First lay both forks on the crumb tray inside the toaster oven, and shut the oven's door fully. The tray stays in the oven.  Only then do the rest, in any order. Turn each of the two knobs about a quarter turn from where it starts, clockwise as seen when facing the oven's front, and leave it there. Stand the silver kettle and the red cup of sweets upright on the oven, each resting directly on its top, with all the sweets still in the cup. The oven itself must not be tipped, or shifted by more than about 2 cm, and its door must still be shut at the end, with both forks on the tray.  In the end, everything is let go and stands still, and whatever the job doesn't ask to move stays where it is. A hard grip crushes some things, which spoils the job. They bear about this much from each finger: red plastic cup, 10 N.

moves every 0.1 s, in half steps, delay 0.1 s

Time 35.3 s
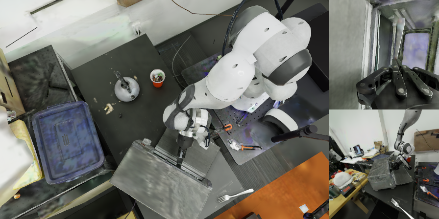C574 R520768255481557420478418447005e568623328

R486558464504498495495
R488554470512498493495
R488548475516498491495
R491542475519498489495
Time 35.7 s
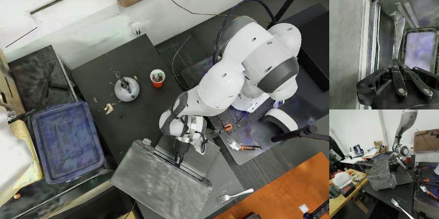C574 R517773250483557420477418447005e562627324

R494534478517500490495
R498532480520498486495
R497534483523498484495
R499532487523498484495
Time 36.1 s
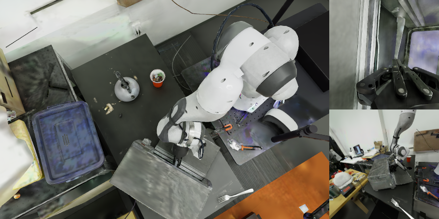C574 R516775248484563424475423442005e561629322

R498532485525500483495
R498534485529500481495
R498532488523500484495
R499528489517500490514
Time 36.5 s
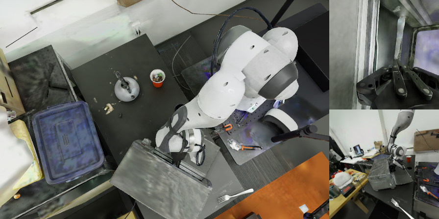C574 R515776246489570430470430435005e562629320

R499526494512500493509
R500526500510500494509
R501524502509500495500
R503522501509500495500
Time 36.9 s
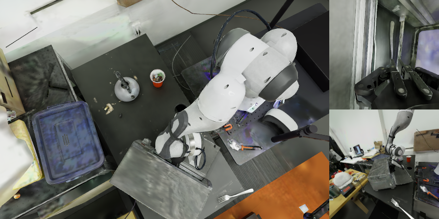C574 R515777245490573432469433433014e561630319

R503520498507498496500
R502514496
R501508497
hold
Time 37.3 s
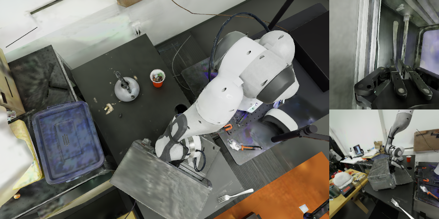C574 R515780245492575435468436430015e560631318

hold
R499496503
R501496502
R501496502
R501496502
R501496502
R501496502
R501496502
R501496502
R501496502
R501496502
R501496502
R501496502
R501496502
R502492503493500504500
R503490505488500507500
R504488507481500511500
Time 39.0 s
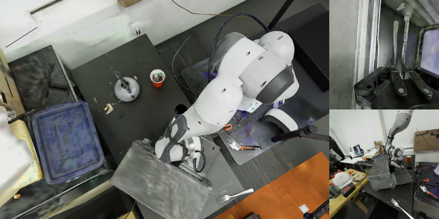C574 R515780245492575435468436430015e560632317

R503486510477500513500
R502484512476502514500
R501482513476502514500
R502478515475502517500
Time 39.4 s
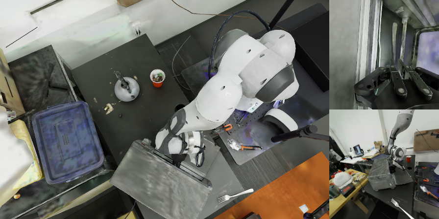C574 R516779246489569428471429436015e560631319

R504474519475500517500
R507470524478500515500
R508466530482502513500
R511460535488502511500
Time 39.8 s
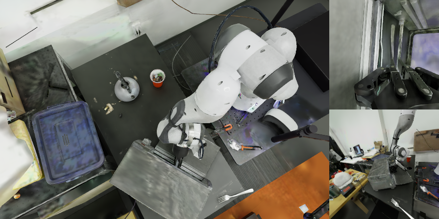C574 R518777248486561422475422443015e560630322

R515456538492502509500
R526452550497502506500
R538452563501500502500
R560454560509490495500
